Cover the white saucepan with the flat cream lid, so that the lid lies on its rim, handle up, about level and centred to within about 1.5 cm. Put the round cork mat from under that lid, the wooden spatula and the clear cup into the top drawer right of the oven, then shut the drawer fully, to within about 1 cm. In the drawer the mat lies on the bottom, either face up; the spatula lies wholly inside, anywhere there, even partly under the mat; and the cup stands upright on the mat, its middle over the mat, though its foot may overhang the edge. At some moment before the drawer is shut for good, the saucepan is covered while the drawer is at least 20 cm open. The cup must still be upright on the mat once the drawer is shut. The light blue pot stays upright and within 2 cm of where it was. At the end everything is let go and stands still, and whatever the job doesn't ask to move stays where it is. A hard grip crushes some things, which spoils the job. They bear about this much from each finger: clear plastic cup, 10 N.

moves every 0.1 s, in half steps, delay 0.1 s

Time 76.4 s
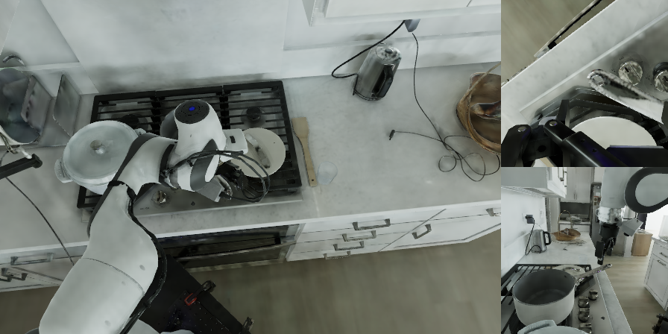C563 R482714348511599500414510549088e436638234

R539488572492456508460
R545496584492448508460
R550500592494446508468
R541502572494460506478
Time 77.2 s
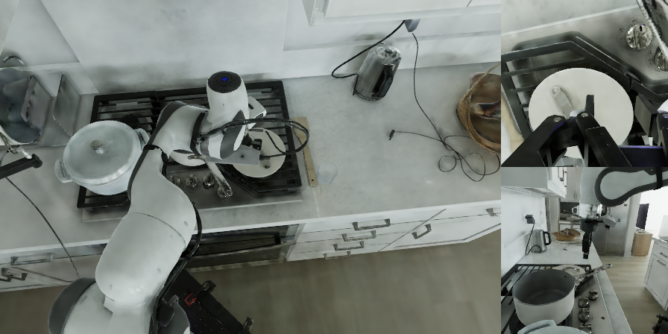C563 R492714368505600502401505509043e449640252

R545502574494456504500
R538498559494464502500
R540500564494464504500
R538502561494464504500
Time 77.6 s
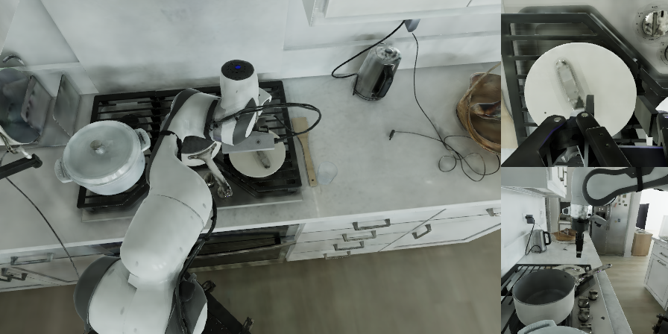C563 R496715377503600502400503491043e455644261

R538500561496464504500
R530498547496472502500
R526498541496476502500
R523496537496478500500
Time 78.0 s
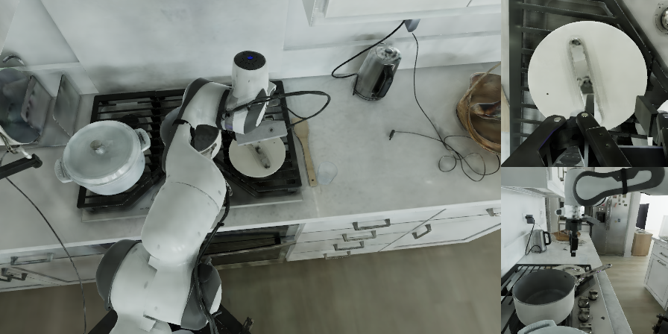C563 R500717383501600501403501477043e460648268

R519494533496480500500
R517494531498482500500
R517496527498484502500
R517496523498484502500
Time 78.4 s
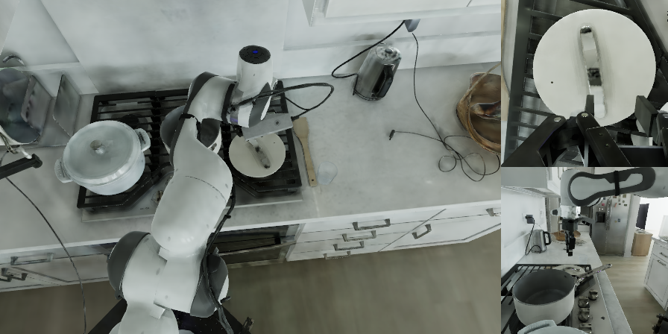C563 R502717388500600501405501468043e462651273

R515496521496484500500
R515496521496486500500
R511496518496488500500
R509496514498492500500
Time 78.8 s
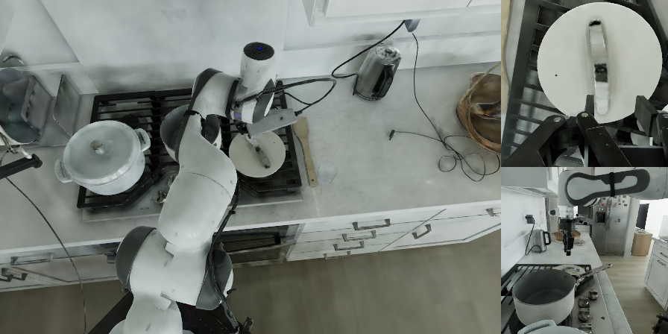C563 R504717391500600501407500462043e464654276

R508494508498494500500
R508494504
R506492500
R504494500
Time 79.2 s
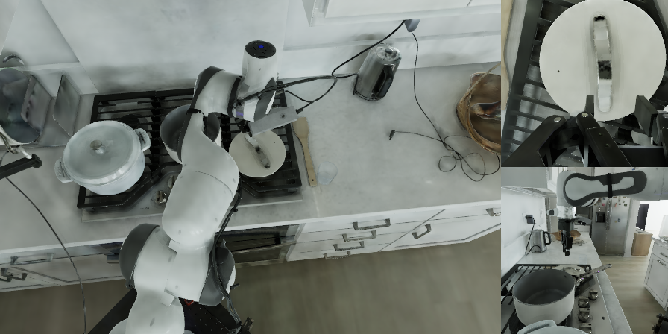C563 R504718392499600501408500461043e465655278

R504494500
R504498500
hold
hold
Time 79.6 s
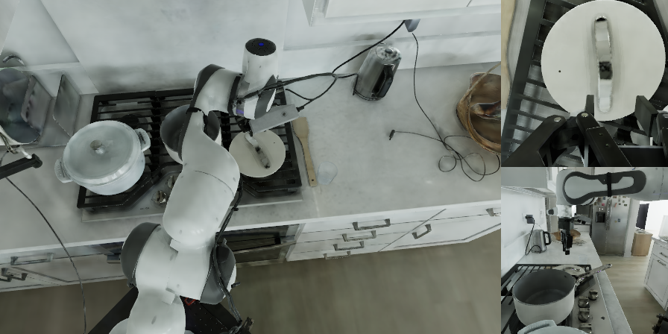C563 R505717392500600500409500460043e465656279

hold
hold
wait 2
R500528496500496500500
R500558494500490500500
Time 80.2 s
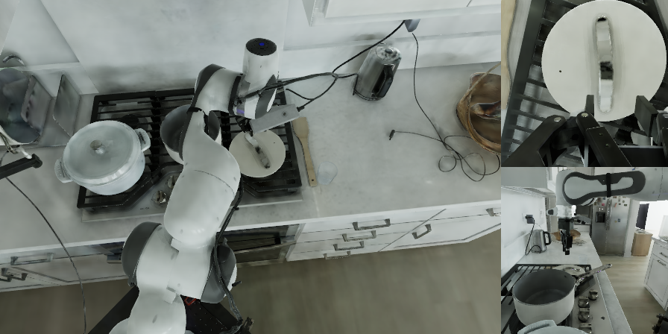C563 R505717393500600499409499459043e466656279

R498570494500490500500
R500586494502490500500
R500586496502490498500
R500572494504492498500
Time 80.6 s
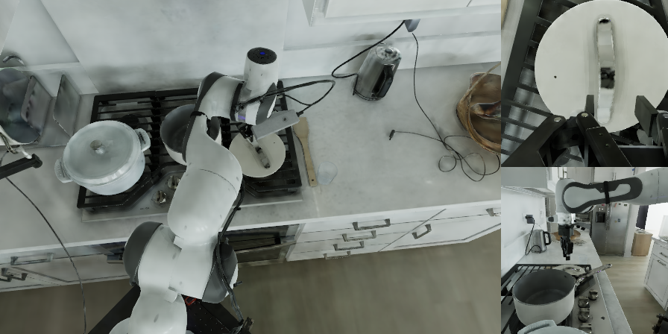C563 R505726392499600498411498455043e466656279

R500562494504494498500
R500552494
R500544496
R500532496
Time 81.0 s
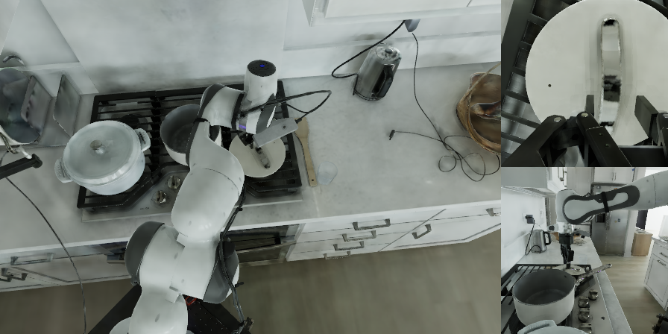C563 R505735392499600497412497452043e467657279

R500528498
R502526498
R502526498
R502526498
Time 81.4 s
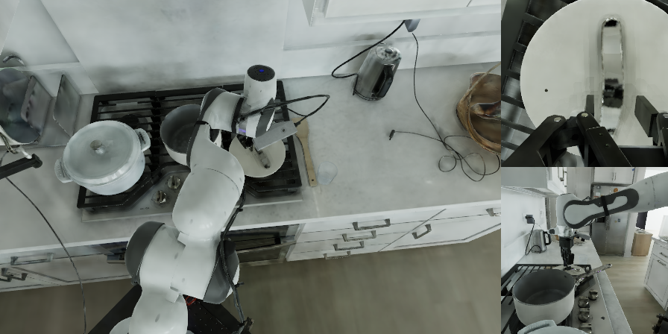C563 R505738391499600497412498452043e467657279

R502528498
R502528500
R502522500
R502516500
